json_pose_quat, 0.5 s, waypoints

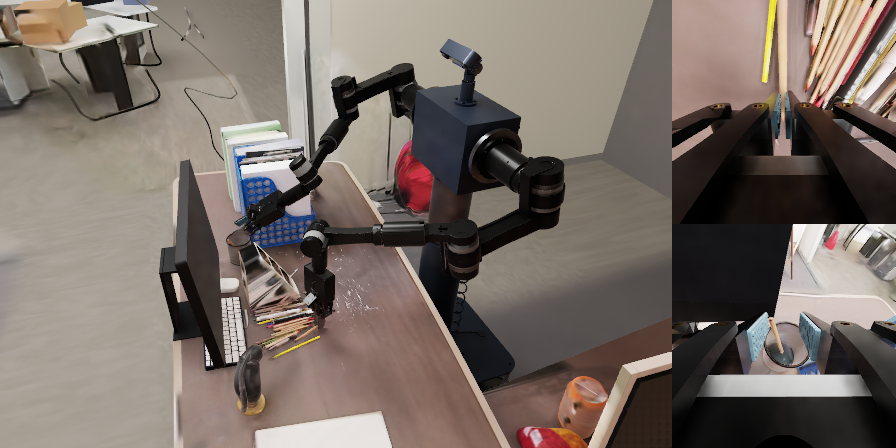R 703 -219 160, 68 -41 -61, -32 -91 25, 36. L 542 190 33, 2 1 -100, 38 -92 0, 4. Camera 868 1242 1154, -28 -78 -56, -94 34 0
{"right": {"position": [0.703, -0.219, 0.160], "rotation": [0.185, 0.891, -0.098, 0.404], "gripper": 0.036}, "left": {"position": [0.542, 0.190, 0.033], "rotation": [0.004, -0.981, -0.194, -0.012], "gripper": 0.004}}

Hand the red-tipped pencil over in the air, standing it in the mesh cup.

{"right": {"rotation": [0.185, 0.891, -0.098, 0.403], "gripper": 0.038}, "left": {"position": [0.529, 0.189, 0.050], "rotation": [0.085, -0.981, -0.150, -0.091], "gripper": 0.000}}
